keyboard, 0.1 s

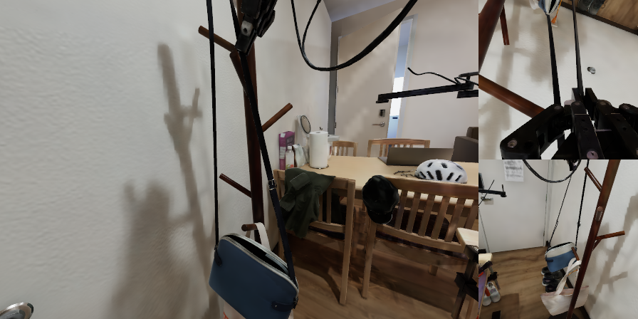R 19 -122 345, -51 86 9, -24 -5 -97, 11. Camera 477, -2 24 97, 100 9 0

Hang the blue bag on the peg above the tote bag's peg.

> d4 f9 w9 x11
